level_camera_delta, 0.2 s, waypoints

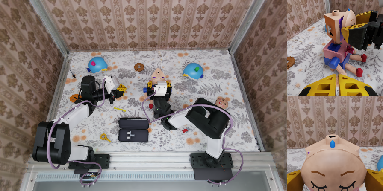R 58 787 517, 2 0 100, 100 1 -2, 70. L -120 772 477, 87 27 42, 43 1 -90, 0. Camera 958, -2 87 49, 100 3 0

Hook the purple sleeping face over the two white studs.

R499503500501500499459 L500500500500500499500
